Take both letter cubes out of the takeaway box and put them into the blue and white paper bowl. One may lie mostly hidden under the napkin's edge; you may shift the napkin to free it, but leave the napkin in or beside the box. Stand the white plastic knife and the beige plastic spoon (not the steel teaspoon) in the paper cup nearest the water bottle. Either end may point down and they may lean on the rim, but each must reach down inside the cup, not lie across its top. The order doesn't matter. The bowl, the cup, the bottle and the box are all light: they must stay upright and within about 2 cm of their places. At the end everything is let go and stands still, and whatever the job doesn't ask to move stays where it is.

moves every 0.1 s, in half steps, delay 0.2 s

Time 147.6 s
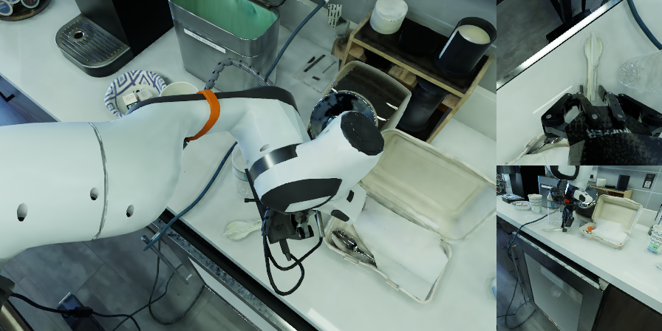C563 R510687312476597498471494595042e424578268

R500500500500500500460
R500502500500500500469
R500502500500500500478
R499502498500500500488
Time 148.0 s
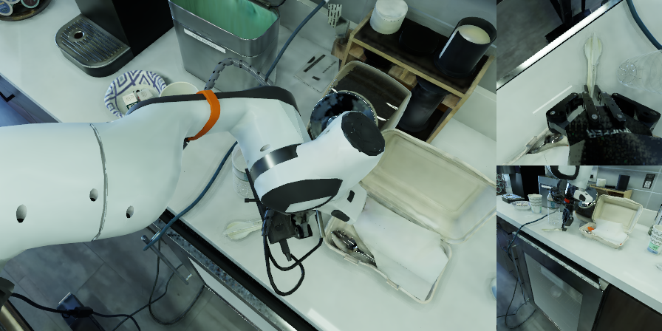C563 R511687312476597499471494595017e424578268

R499502498500500500491
R499502498498500501491
R499502498498500501491
hold
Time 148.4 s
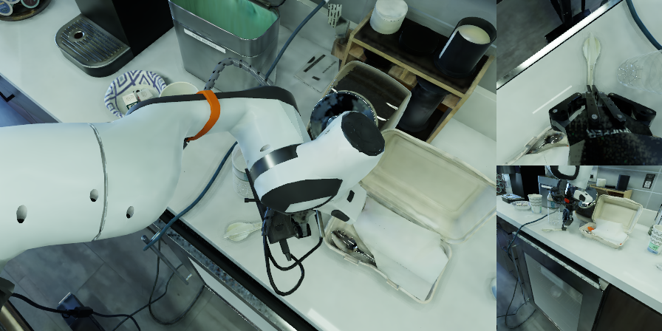C563 R510687312476597499471494595009e424578268

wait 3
R506456492
R512410484
R511368479500500494491
R508342475501502487491
R488338472505502472491
R466348472506504461491
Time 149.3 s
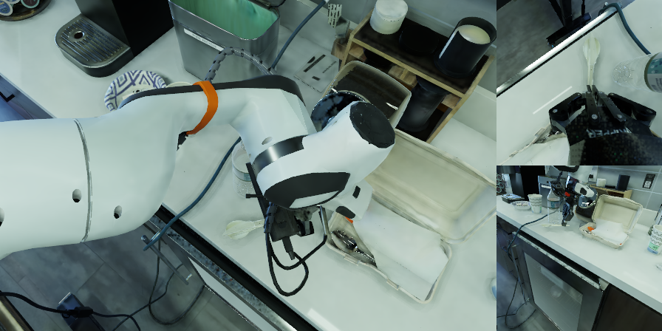C563 R511677311476597499471494595009e421574266

R443362472508506452491
R425370474509508448491
R413380484510510446491
R407388493512510445491
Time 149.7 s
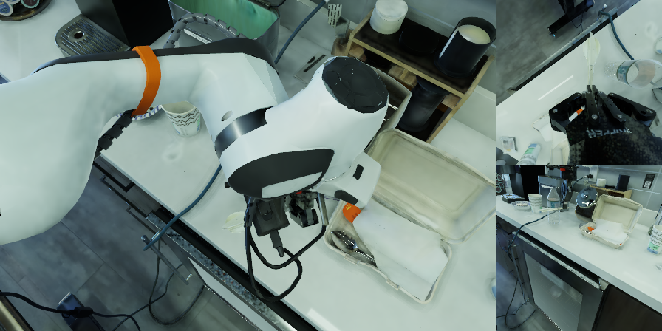C563 R511654308493600503470495595009e408559259

R401402516512510445491
R396414536514510445491
R400436553514508453491
R410452565514506459491
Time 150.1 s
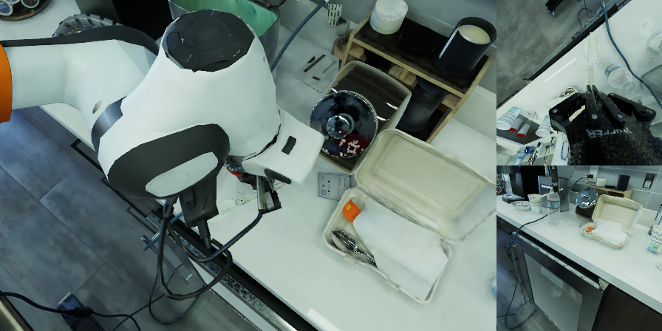C563 R500637309521598506472500596009e387545248

R423462568513506463491
R451474548512504474491
R456478553512504476491
R460480560512504476491
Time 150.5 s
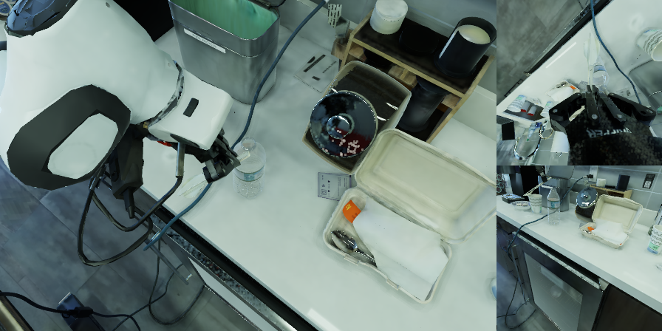C563 R487630319540591509474502597009e373542240

R455480574512504474491
R462482562511504480491
R461482564511504480491
R464480567511504479491
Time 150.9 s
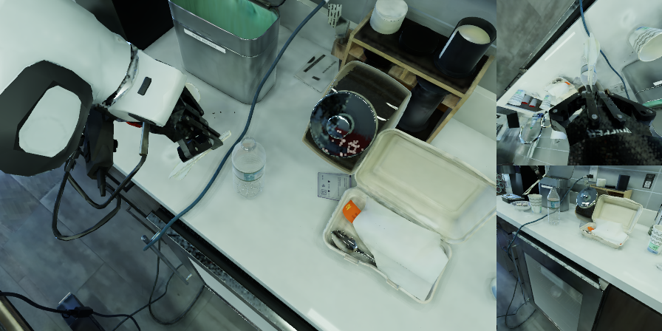C563 R480629327550586511475502597009e369541239

R460480577512504476491
R469482562511504480491
R467484564512504482491
R468484568511504480491
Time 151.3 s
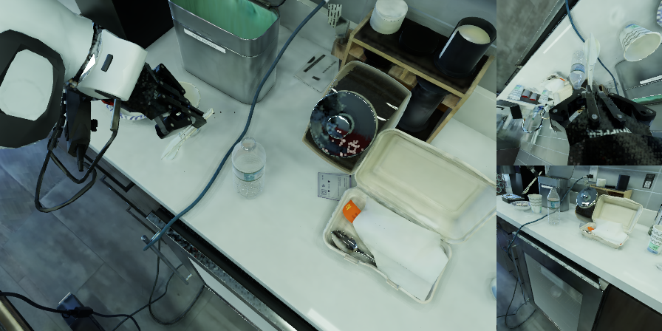C563 R472628338559580512476503597009e367541241

R463486578511504479491
R472488565510504483491
R473490571508504483491
R475486577509504481491
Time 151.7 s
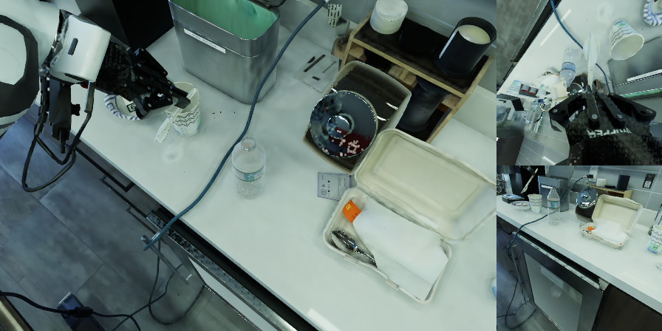C563 R466627346566574514477502597009e366541242

R472484588509504479491
R479488578509504485491
R481490575509504487491
R485490570510504489491
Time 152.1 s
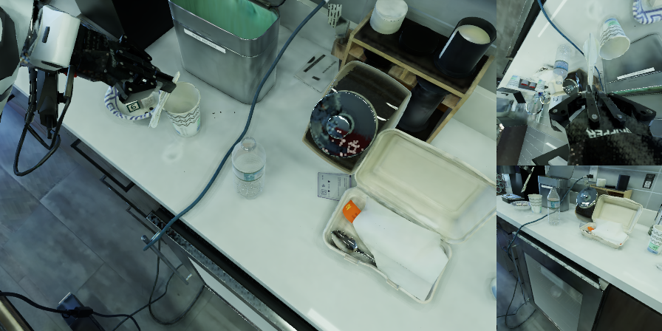C563 R460626354573566515478503597009e366542245

R484490566508504490491
R485492562508502492491
R486492557506502492491
R490492550507502494491
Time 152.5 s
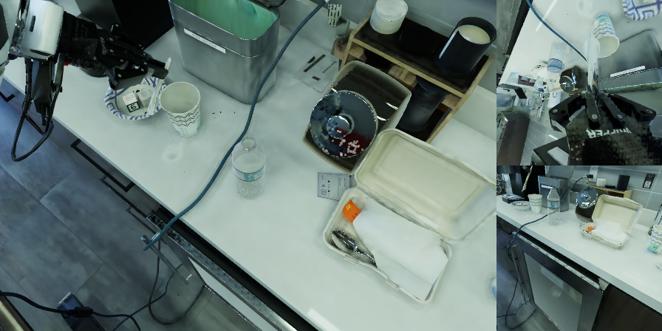C563 R456625361578561515479503598009e368542248

R492494548507502494491
R493494545507502496491
R493494543507502496491
R493494543505502497491
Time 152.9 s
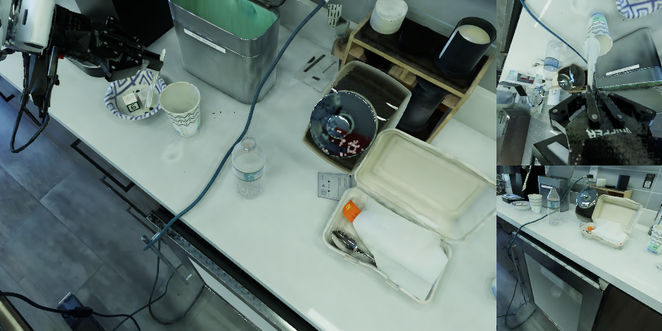C563 R455625364580558515480502598009e369543250

R494494539505500497491
R497496536
R499496529
R501496527
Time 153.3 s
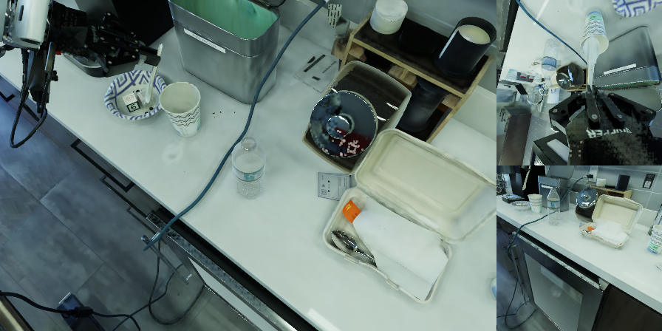C563 R453624367581556515480502598009e370543251

R500496525
R500496525
R502498522
R502500516
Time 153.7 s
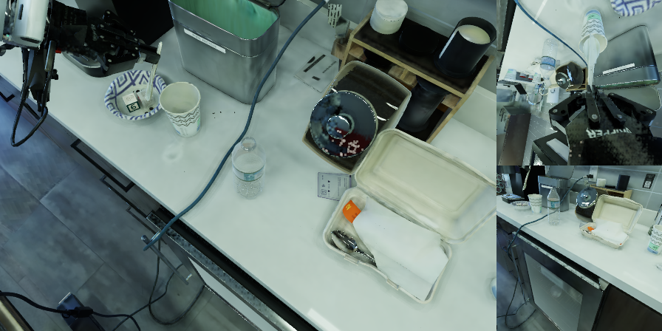C563 R453624368581556516480502598009e370543252

R502502508
hold
hold
R501498496
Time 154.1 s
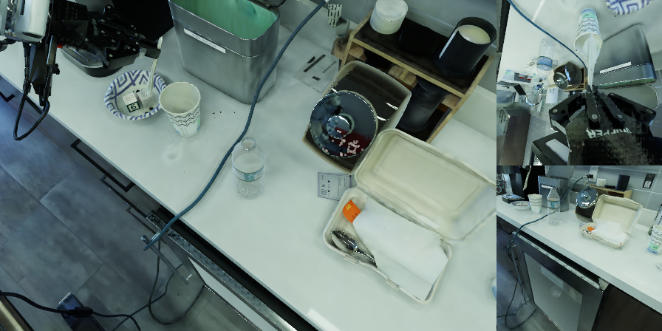C563 R453624371581556516480500598009e371543253

R501498496
R499498498
hold
hold
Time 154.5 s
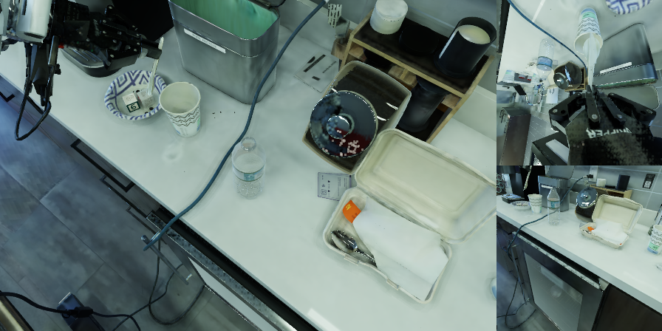C563 R453624371581556516480500598009e372544254

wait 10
R528498503
R558500509
R563502512
R572524522
R578546529
R562548529
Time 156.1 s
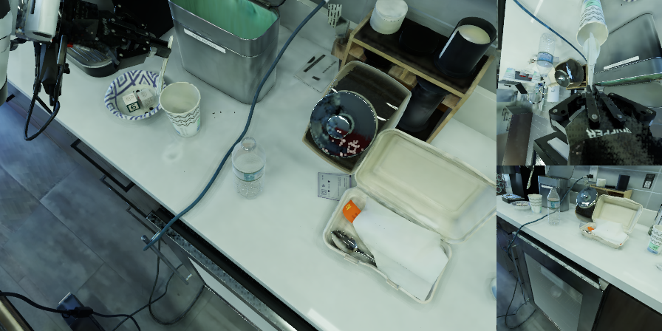C563 R459622370583554515482500598009e373544254

R540570527
R517586525
R506578521
R499586519
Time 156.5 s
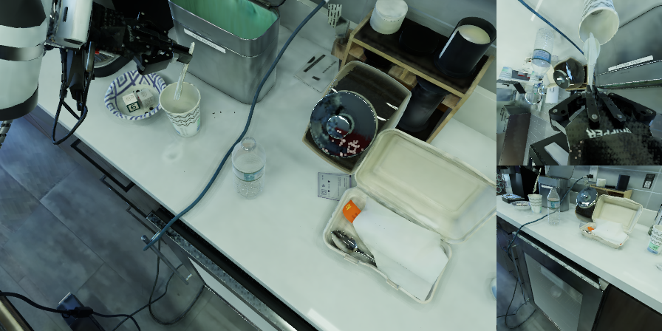C563 R467629371583554515481502598009e379546258

R494586516
R493578512
R490572511
R490564509
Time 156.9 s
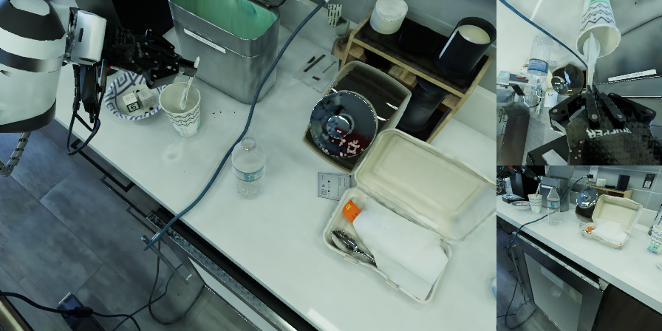C563 R468639372582555516480502598009e383548262

R491556506
R491550504
R494540502
R494534502
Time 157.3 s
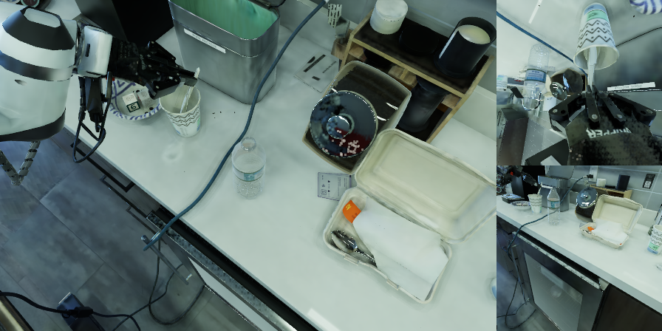C563 R466646372582555516480501598009e385550264

R496532501
R496534501
R496536501
R496534501
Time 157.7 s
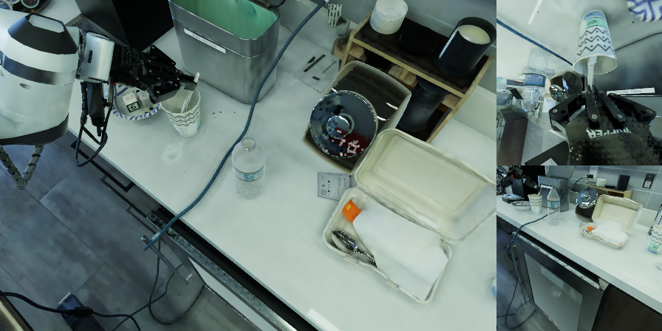C563 R466649373582555517479501598009e386550265

R496528501
R496522501
R498518501
R498516501
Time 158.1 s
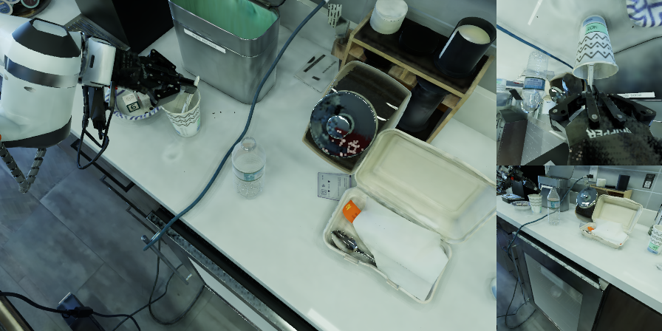C563 R466652373581556517479501598009e387551266

R500514500
R500510500
hold
hold
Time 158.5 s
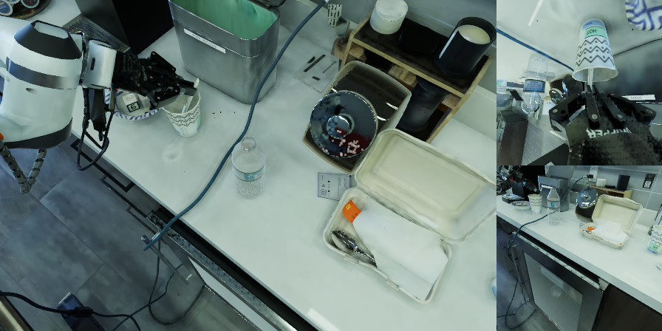C563 R465654373581556517480500598009e388551267

hold
R501496502
R501496502
R501496502
R501496502
R502496501
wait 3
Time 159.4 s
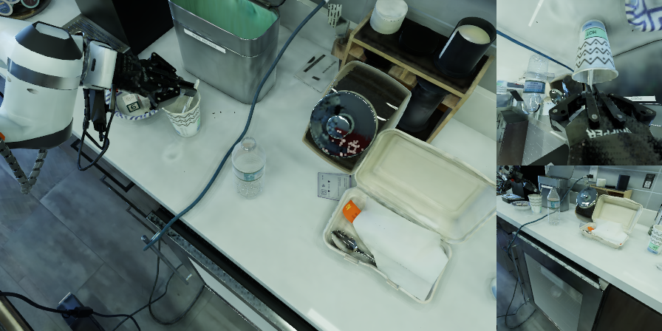C563 R465654373581556516480500598009e388552267

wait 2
R499500498500500500531
R500500500500500500531
R500500500500500500530
R500500500500500500522
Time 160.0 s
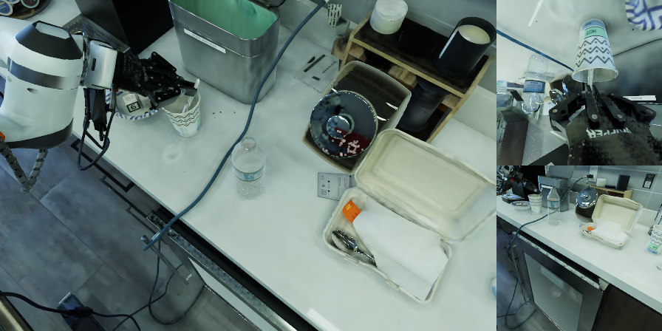C563 R465654373581556516480500598013e388552267

R500500500500500500513
hold
hold
hold
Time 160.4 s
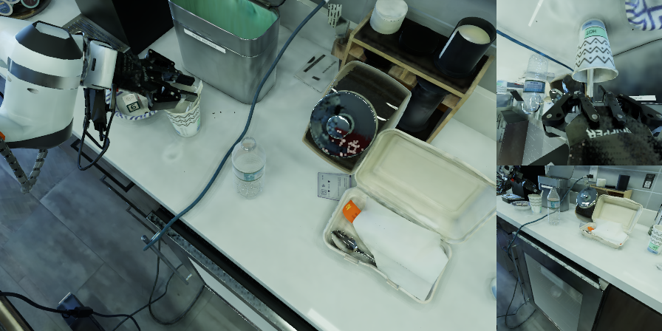C563 R465654373581556516480500598040e387552267

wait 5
R472474495
R446446490
R431420483
R425402474
R436404467
R449414464
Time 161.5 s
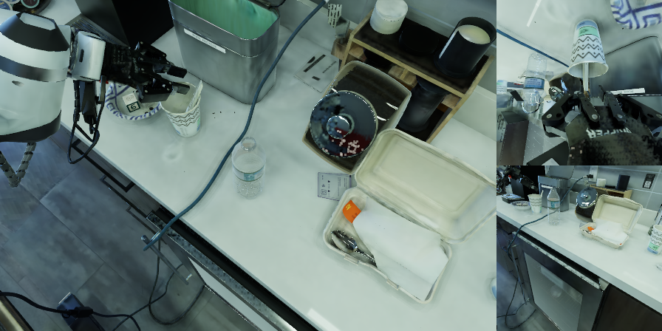C563 R460648375581556518480498598040e384550265

R464436464494502500500
R472454466492502502500
R480478472492500502500
R484492477492500502500
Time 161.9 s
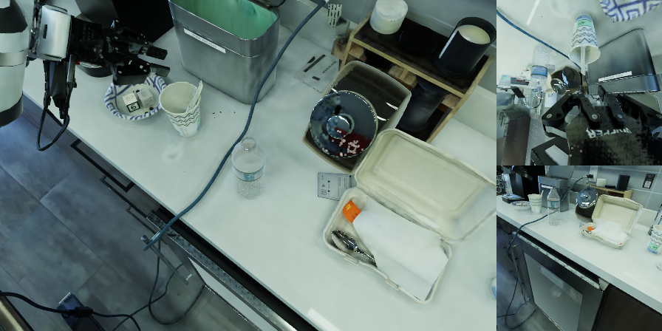C563 R454634373582554518480497598040e377546259

R486502479494500502500
R487506481495500503500
R487506483495500503500
R487504483
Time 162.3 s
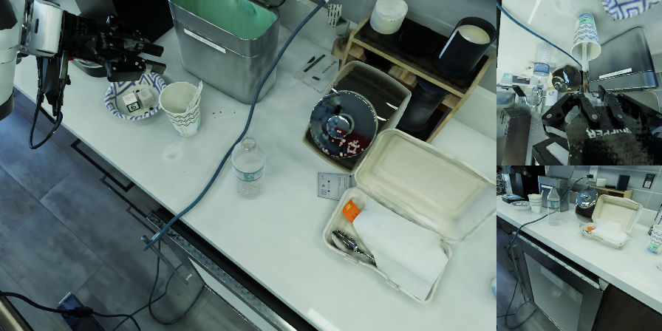C563 R454632372582554518480498598040e375545257

R490500486
R493498489
R498498492
R501500496
